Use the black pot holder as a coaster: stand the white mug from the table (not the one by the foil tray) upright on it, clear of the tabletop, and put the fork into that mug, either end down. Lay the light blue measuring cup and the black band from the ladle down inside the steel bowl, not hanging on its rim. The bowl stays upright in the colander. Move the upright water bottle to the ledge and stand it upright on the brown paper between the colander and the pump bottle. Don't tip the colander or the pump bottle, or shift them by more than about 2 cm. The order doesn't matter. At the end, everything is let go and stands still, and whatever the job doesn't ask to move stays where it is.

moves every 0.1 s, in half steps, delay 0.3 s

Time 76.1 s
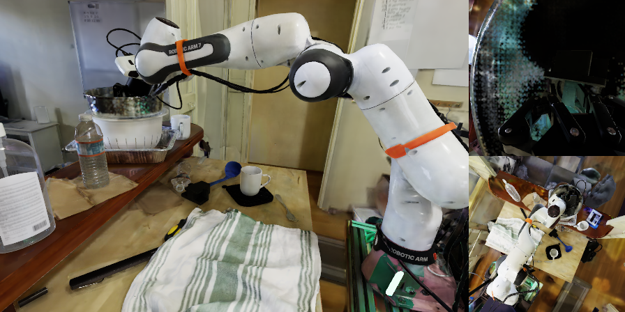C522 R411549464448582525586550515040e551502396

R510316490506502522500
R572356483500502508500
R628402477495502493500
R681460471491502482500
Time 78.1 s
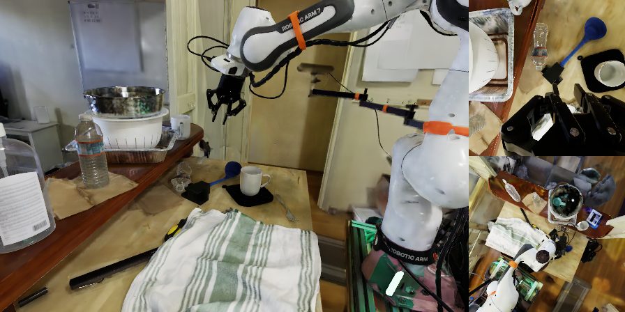C522 R495552457473594521596525512033e612468382

R677626426487498483500
R673622423489498484500
R672622420488498486500
R666618419488498486500
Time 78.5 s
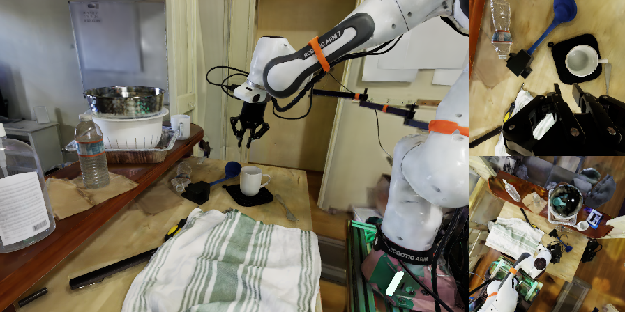C522 R517571452484597517598514511028e621468380

R662614421488498488500
R631608431489498492500
R605604440491498496500
R568586454494498499500
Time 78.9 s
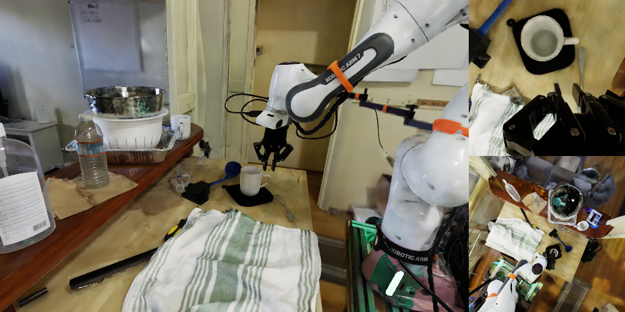C522 R537587446494599514599504511028e628468377

R543574465
R527550477
R520534481
R519520485
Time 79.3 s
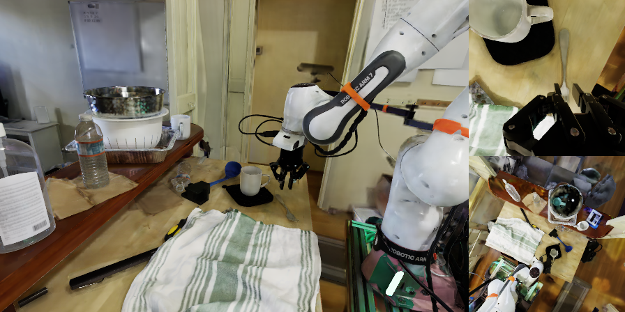C522 R553601440499599511599499512028e630469375

R517514485
R517510485
R517510485
R517508485
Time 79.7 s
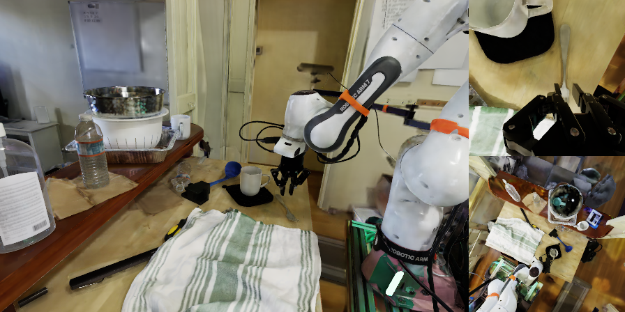C522 R554606439499599511599499513028e627468377

R511506486
R506500491
R501496494
R499494496
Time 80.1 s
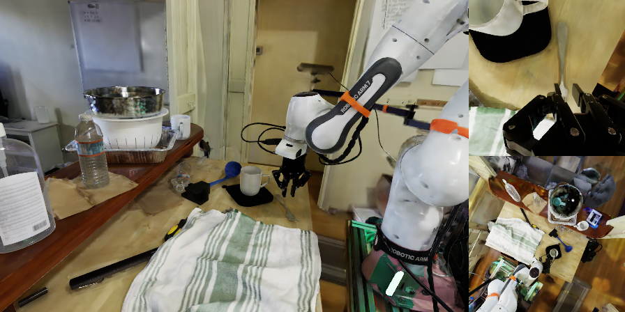C522 R555608438500600510599499512028e627468377

R498494498
R498496498
hold
hold
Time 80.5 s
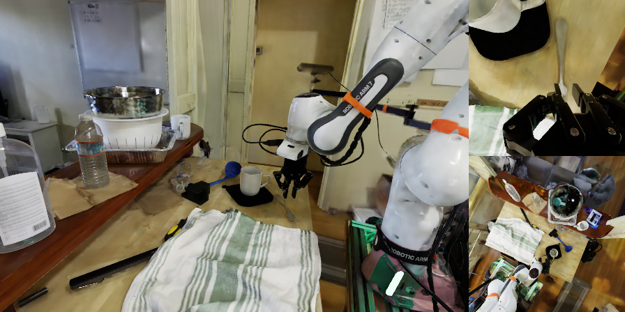C522 R556608437499600509599500512028e628468377

hold
hold
hold
R502516502
